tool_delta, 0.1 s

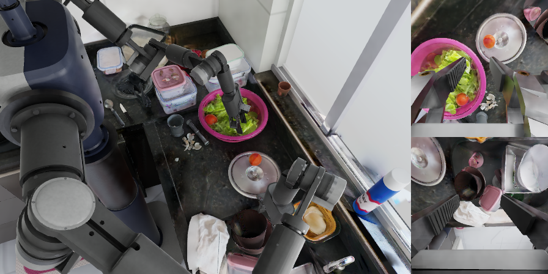R 186 850 278, 0 100 0, 32 0 -95, 73. L 143 882 675, 31 95 -3, -35 8 -93, 44. Camera 1068, 0 82 58, 100 0 0

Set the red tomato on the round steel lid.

R499498500500500500502 L439473494502491478503
